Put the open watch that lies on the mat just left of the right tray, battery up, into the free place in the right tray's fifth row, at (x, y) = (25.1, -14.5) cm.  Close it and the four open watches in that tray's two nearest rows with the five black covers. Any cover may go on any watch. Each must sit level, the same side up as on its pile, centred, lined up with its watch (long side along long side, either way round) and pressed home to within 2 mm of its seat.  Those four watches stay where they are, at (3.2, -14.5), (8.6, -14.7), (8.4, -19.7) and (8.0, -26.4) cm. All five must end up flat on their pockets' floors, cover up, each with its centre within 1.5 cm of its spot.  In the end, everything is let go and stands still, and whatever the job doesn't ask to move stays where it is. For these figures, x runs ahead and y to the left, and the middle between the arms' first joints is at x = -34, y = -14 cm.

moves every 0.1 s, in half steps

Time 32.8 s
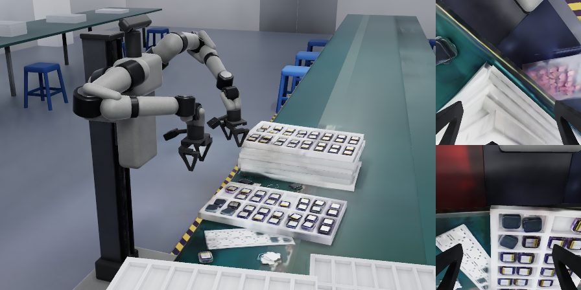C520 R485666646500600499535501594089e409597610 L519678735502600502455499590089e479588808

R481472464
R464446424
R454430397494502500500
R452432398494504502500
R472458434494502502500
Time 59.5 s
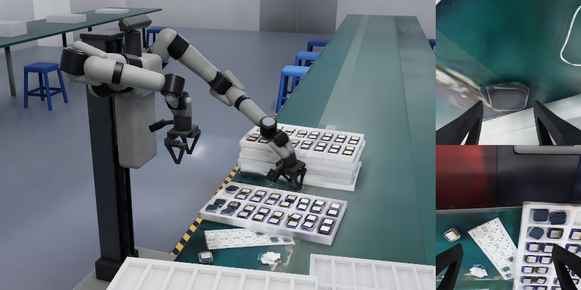C520 R476652628500600499535501594089e402572616 L577706698528594521442500581049e505619747

L500506500
L501504497
hold
hold
hold
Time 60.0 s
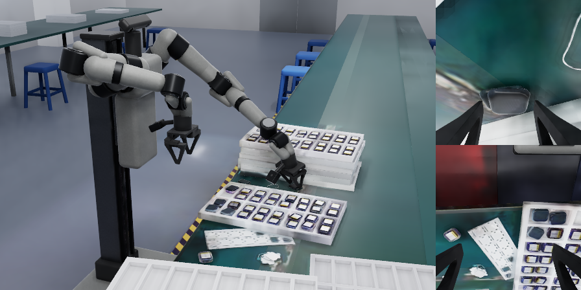C520 R476652628500600499535501594089e402572616 L577707697528594521442500581049e505619746

hold
L501500502500502500483
L501500502500502500483
L501500502500500500491
hold
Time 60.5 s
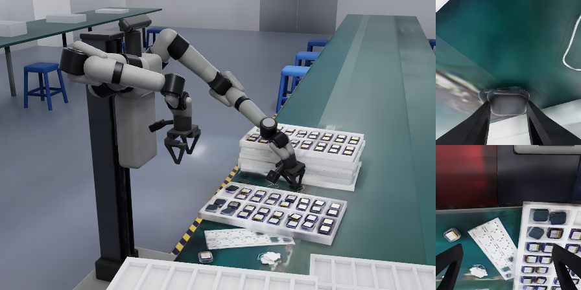C520 R476652628500600499535501594089e402572616 L577707697528594520443500582035e505619746

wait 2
L496468499500494500500
L490436497500488500500
L466424489502480499500
L446426479501474497500
L429458475501478502500
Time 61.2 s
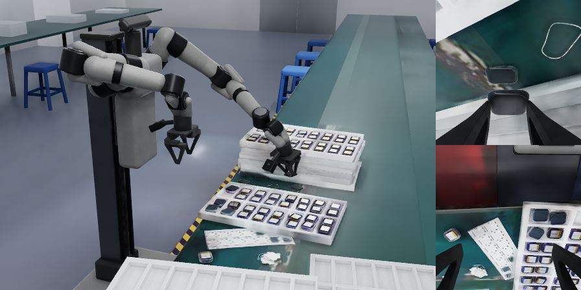C520 R476652628500600499535501594089e402572616 L569693693527594522431502573035e506614751

L428480477501482504500
L430488483503482501500
L453492487503490501500
L453494481501490502500e500484481
L441494477501484502500e499480473
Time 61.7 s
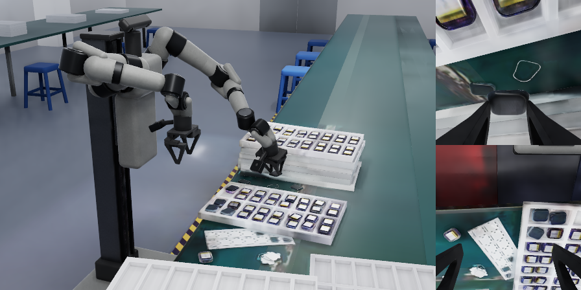C520 R476652628500600499535501594089e402572616 L555691689522594527422501562035e506612750

L428492466501484502500
L451492471501492502500
L451496475501492502500
L439500479501486502500
L425502470501486502500e492482454
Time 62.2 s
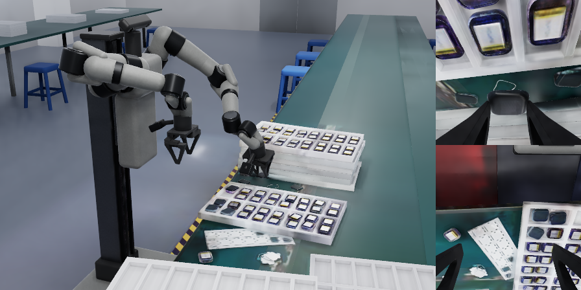C520 R476652628500600499535501594089e402572616 L541691684518594529415500552035e505611744

L445500471501492502500e493476458
L465494474499492498500
L476498485499486498500
L468506488502486499500
L464508488503490501500e490490467
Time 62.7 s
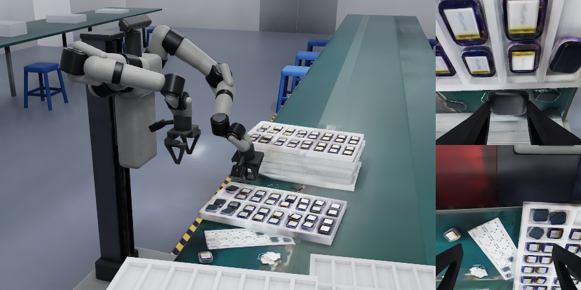C520 R476652628500600499535501594089e402572616 L532691678516594530410501544035e503609736

L468508493501492504500e493488475
L490506495
L501508497
L498512501
L496512499
